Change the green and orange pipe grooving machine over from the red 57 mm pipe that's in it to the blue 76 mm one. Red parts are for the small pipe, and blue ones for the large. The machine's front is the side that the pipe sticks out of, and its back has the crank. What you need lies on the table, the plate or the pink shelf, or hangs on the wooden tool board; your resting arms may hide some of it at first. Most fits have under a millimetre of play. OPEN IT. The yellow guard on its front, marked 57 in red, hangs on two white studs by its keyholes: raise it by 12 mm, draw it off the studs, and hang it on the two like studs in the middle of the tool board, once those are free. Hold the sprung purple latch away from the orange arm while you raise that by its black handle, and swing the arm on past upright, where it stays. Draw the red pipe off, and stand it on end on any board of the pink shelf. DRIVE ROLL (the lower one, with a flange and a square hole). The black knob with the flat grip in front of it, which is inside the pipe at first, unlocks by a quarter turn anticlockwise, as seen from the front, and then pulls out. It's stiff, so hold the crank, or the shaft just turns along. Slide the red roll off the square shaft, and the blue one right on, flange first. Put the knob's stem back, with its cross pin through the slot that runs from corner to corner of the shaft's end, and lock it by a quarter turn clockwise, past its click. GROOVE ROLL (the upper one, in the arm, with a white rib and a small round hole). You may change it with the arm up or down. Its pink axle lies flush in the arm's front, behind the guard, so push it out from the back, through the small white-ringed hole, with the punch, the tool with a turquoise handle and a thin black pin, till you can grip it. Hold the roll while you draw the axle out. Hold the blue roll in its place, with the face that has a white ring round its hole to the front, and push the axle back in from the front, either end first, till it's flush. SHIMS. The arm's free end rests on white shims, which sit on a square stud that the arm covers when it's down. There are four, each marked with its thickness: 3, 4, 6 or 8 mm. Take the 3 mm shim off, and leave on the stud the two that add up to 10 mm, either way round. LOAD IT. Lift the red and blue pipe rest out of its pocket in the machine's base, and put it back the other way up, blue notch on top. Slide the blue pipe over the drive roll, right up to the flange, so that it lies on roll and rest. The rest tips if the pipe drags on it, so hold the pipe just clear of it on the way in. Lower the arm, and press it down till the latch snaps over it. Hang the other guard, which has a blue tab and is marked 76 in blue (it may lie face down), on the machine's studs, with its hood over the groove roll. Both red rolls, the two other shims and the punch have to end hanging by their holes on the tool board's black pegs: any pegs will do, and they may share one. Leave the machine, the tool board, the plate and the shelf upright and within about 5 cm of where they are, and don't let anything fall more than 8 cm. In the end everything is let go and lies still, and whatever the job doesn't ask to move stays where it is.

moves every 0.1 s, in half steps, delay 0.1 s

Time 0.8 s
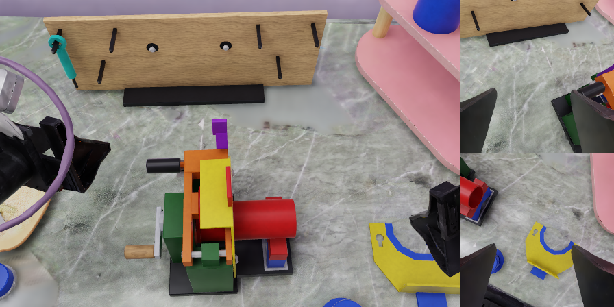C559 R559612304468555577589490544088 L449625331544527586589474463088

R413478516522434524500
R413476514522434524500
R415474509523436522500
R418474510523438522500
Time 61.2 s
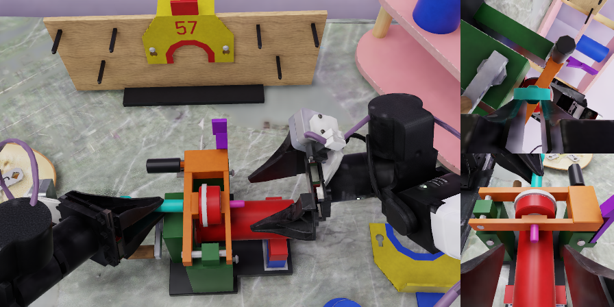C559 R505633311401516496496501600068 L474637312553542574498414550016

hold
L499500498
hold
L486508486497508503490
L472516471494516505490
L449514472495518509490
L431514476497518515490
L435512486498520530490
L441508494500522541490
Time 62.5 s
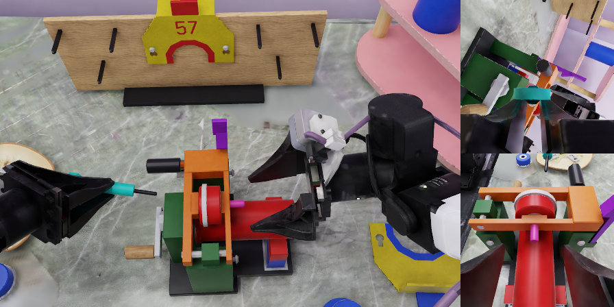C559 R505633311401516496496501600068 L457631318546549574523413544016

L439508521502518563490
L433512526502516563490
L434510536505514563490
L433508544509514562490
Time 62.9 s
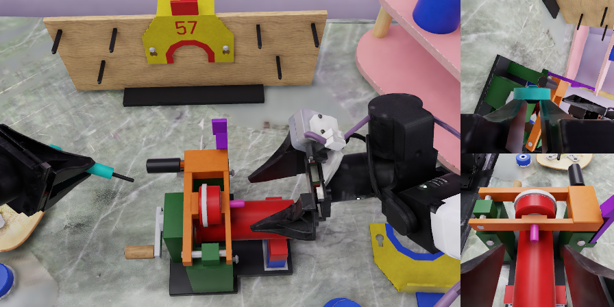C559 R505633311401516496496501600068 L450627324537556574548420536016

L438510550509514562490
L440512553509516562490
L444516561509514562490
L446516567512514562490
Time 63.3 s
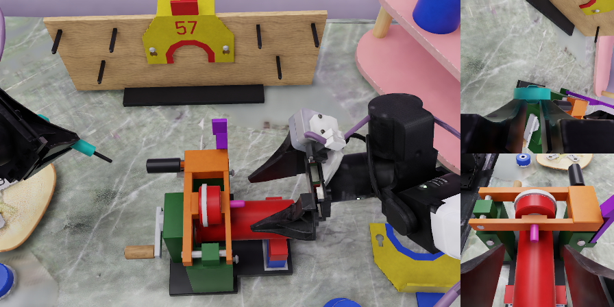C559 R505633311401516496496501600068 L444626332528559575568432528016

L447522574512514562490
L447520581515514563490
L448518588516514561490
L450518591517514559490
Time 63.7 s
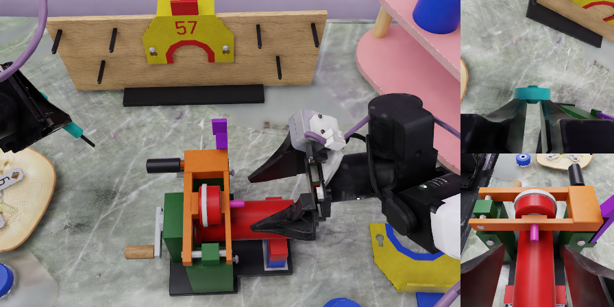C559 R505633311401516496496501600068 L437630345516563576587454519016

L463510569515510547490
L466510569515510544490
L467512570514510546490
L467508568513508538490
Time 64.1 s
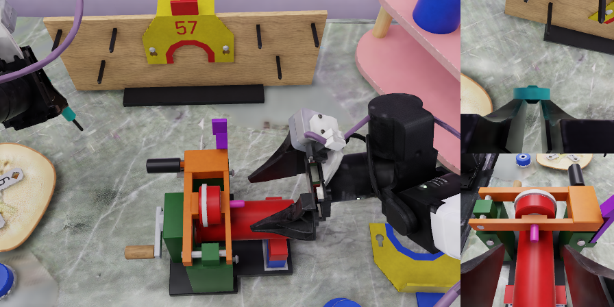C559 R505633311401516496496501600068 L433634356507562578596473512016

L470514565510508538490
L472514554508508532490
L475510551508506529490
L478510546507506525490
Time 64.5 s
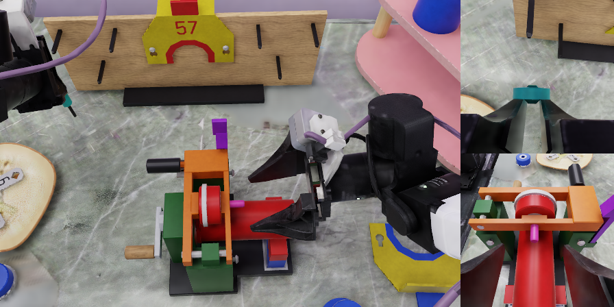C559 R505633311401516496496501600068 L429638365502560580599488507016

L482508532506504521490
L486506524503502516490
L488506520502502512490
L489506519501500507490
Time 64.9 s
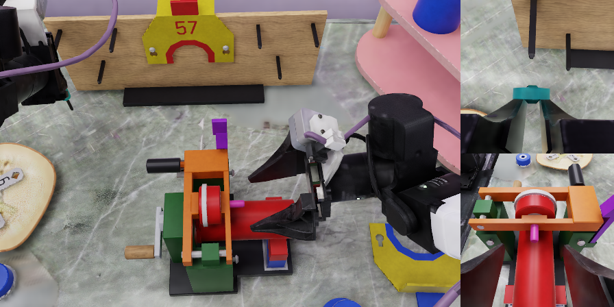C559 R505633311401516496496501600068 L428640370499559581600496504016

L490512516498500507490
L490514513497500505490
L490514513497500505490
L489512509
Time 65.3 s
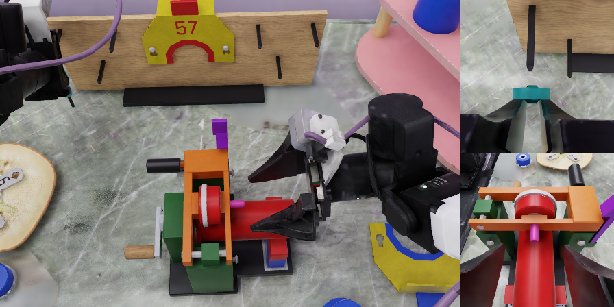C559 R505633311401516496496501600068 L428642372498559581600497504016

L488508504
L488504502
L490500500
L490500500
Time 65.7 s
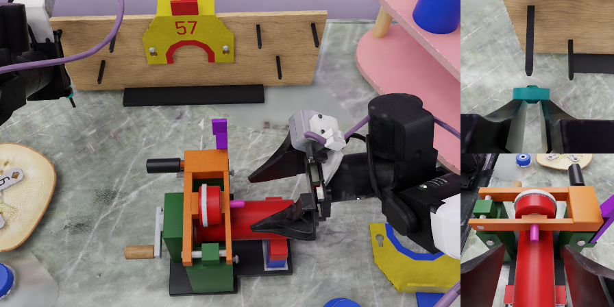C559 R505633311401516496496501600068 L428643373498560580600498504016

L489500499
L490500500
L490500500
L494500499
L496502498
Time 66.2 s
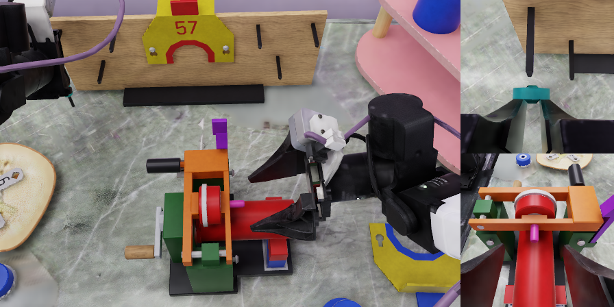C559 R505633311401516496496501600068 L428643373498560580600499503016

L496502498
L496502498
hold
hold
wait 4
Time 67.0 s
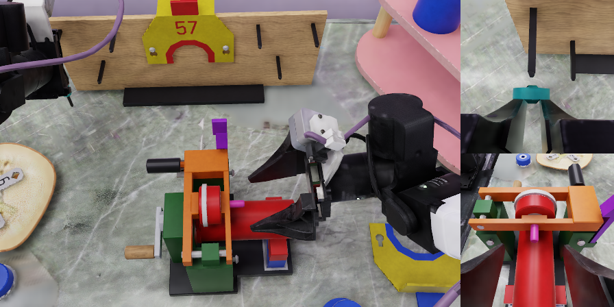C559 R505633311401516496496501600068 L427643373498560580600500503016

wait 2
L501504504
L503506510499502498490
L503506510
L502504512
L502500509
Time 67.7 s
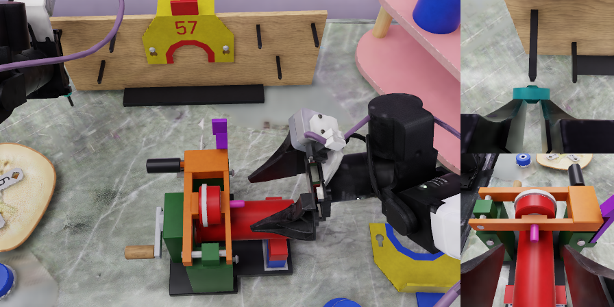C559 R505633311401516496496501600068 L427644374497560580600500504016

L503498507
L504498505
L504500502
hold
